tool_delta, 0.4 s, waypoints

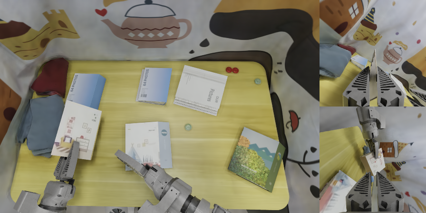R -132 640 56, -81 23 54, -10 -96 26, 20. L -298 656 90, 16 7 98, 78 -61 -9, 25. Camera 780, -1 94 33, 100 2 0

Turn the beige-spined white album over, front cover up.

R500500500500500500501 L498499476503504603475
